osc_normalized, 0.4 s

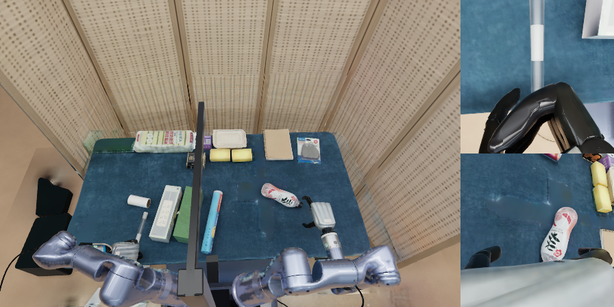R 307 -373 178, 39 53 -75, 89 -2 45, 97, tips -12 76 137, -18 158 142, -26 78 89, -36 77 70, -51 83 61. L 195 368 45, 11 13 -99, -14 -98 -15, 44, tips 23 87 121, 42 125 140, 37 73 85, 46 78 65, 62 74 56. Camera -146 -46 1272, 57 -1 -82, -2 -100 0

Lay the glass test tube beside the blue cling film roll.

[0.000, 0.000, 0.000, 0.000, 0.000, 0.000, -1.00, 0.000, 0.000, 0.000, 0.000, 0.000, 0.000, 0.000, 0.000, 0.000, 0.000, 0.000, 0.000, 0.000, 0.000, 0.000, 0.004, 0.005, -0.009, 0.000, 0.000, 0.000, 0.15, 0.000, 0.000, 0.000, 0.000, 0.000, 0.000, 0.000, 0.000, 0.000, 0.000, 0.000, 0.000, 0.000, 0.000, 0.000]
